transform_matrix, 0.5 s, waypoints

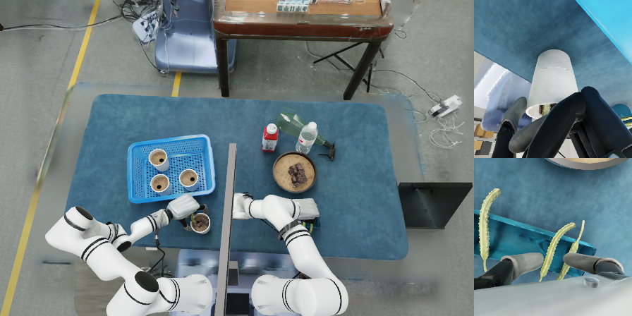R 283 -270 70, -4 -13 -99, 31 -95 11, 24, tips -5 99 115, -19 117 147, -21 81 87, -36 80 73, -52 81 66. L 257 145 86, -40 -47 -79, 76 -65 1, 70, tips 4 79 136, 16 140 148, 23 71 93, 31 80 72, 46 87 62. Camera 16 -29 1314, 38 2 -93, 1 -100 -2
right matrix: 0.951 0.306 -0.040 0.283 0.298 -0.945 -0.133 -0.270 -0.079 0.114 -0.990 0.070; gripper: 0.024; thumb: -0.005 0.099 0.115; index: -0.019 0.117 0.147; middle: -0.021 0.081 0.087; ring: -0.036 0.080 0.073; little: -0.052 0.081 0.066
left matrix: 0.516 0.759 -0.397 0.257 0.593 -0.651 -0.474 0.145 -0.618 0.009 -0.786 0.086; gripper: 0.070; thumb: 0.004 0.079 0.136; index: 0.016 0.140 0.148; middle: 0.023 0.071 0.093; ring: 0.031 0.080 0.072; little: 0.046 0.087 0.062

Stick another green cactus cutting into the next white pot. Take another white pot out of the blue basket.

right matrix: 0.952 0.305 -0.039 0.283 0.297 -0.945 -0.134 -0.270 -0.078 0.116 -0.990 0.071; thumb: -0.005 0.100 0.115
left matrix: 0.515 0.759 -0.398 0.257 0.593 -0.651 -0.474 0.144 -0.619 0.008 -0.786 0.087; gripper: 0.093; thumb: 0.005 0.074 0.140; index: 0.015 0.149 0.148
